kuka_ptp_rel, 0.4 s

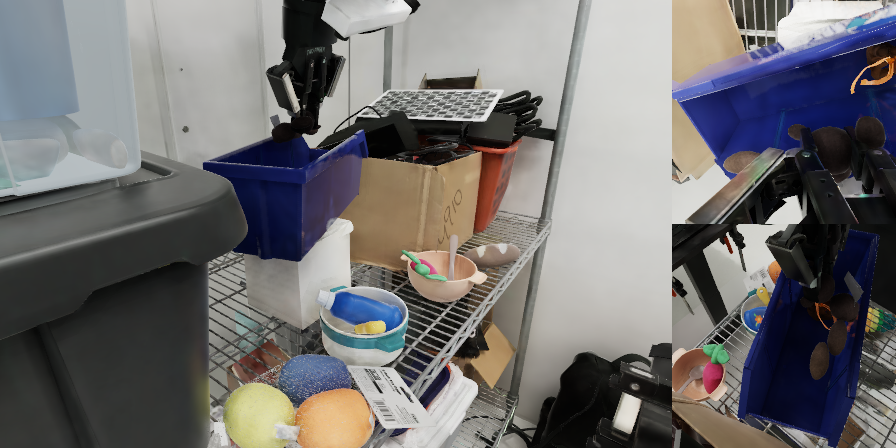R joints -7 39 5 -77 -15 133 -3, 804 -66 308, 28 -14 -95, -11 98 -18, 28. Camera 350 344 380, 65 -67 -36, -73 -69 -1

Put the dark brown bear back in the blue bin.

PTP_REL {A1 0.02, A2 6.30, A3 -1.00, A4 0.03, A5 -0.97, A6 6.17, A7 1.26}
GRIP(0.0)
